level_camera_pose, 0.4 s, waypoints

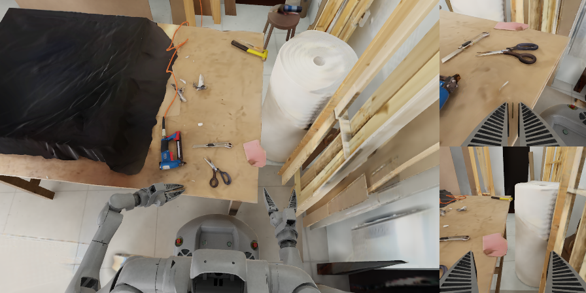R 281 1099 277, 4 38 92, 100 1 -5, 119. L -167 1258 324, 70 62 35, 45 0 -89, 16. Camera 1276, 2 91 41, 100 -2 0
R570775319504538592600501495119 L458815331570562535545500411016

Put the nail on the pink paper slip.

L458815331570562535545500411000
